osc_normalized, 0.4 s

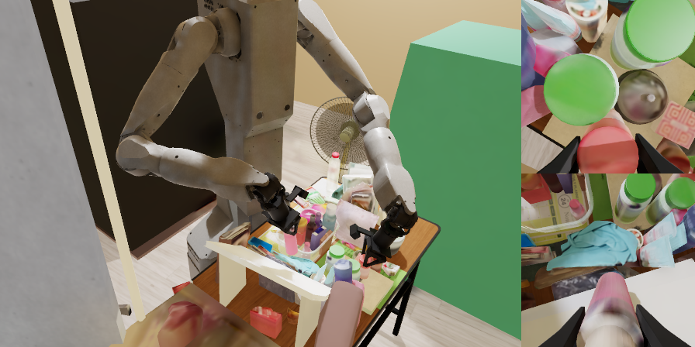R 507 -187 290, 0 41 -91, 99 13 6, 38. L 635 33 151, -26 -29 -92, -76 65 1, 41. Base. Camera 1285 -783 1165, -70 44 -57, 54 84 0

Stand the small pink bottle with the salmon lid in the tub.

[0.000, 0.000, 0.000, 0.000, 0.000, 0.000, 0.41, -0.246, 0.172, 0.446, 0.021, -0.052, -0.337, 0.34, 0.000, 0.000, 0.001]
